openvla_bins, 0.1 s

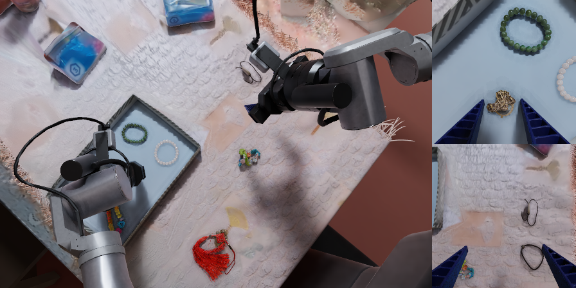R 103 -123 759, -41 -15 90, 65 -74 17, 103. L -228 68 851, -6 -12 99, 98 -17 4, 52. Camera 861, 0 -22 -97

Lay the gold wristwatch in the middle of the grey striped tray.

133 123 129 128 128 127 255 128 127 119 128 128 128 131
